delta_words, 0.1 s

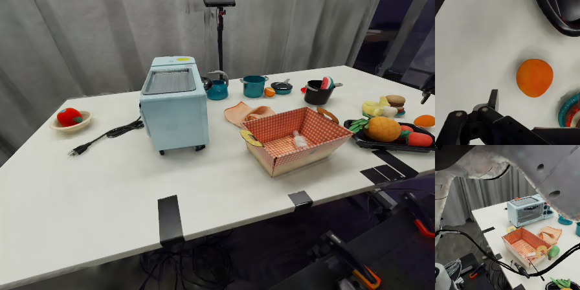R 755 309 555, 1 100 2, -80 0 60, 88. Camera 393, -2 63 78, 100 4 0

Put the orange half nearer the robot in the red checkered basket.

R right 3 down 7 away 3 tipnear 1 cw 1 tipleft 1 close 1
